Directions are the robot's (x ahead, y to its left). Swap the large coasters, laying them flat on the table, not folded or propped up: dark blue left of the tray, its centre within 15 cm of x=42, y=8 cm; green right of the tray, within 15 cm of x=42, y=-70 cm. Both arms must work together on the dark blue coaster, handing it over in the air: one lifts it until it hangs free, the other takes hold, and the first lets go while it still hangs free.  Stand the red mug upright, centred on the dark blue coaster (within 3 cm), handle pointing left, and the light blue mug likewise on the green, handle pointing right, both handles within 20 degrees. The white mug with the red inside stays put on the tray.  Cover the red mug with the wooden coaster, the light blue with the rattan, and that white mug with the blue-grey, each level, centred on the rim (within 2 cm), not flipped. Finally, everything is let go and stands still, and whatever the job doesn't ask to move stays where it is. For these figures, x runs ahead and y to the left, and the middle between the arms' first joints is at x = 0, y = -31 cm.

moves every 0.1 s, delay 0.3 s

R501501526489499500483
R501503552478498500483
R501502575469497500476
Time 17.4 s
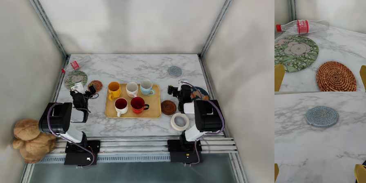C559 R573723401503546589600503495093 L412710395480517596597487522093

R502508575463496499484
R502524561456495499488
R502534551451495498500
R501535520460496499500
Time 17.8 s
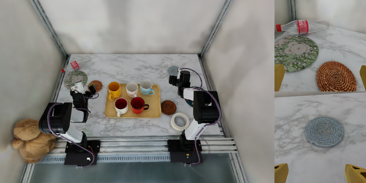C559 R573717423502556583600503496065 L412710395480517596597487522093

R501531489470497499500
R500528466478498500500
R501516477486499500500
R501507489493499500500
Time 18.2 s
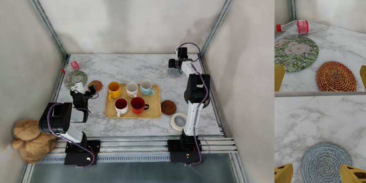C559 R573720447500578562600501498058 L412710395480517596597487522093

R502504494495499499500
R501502498
hold
R501501502
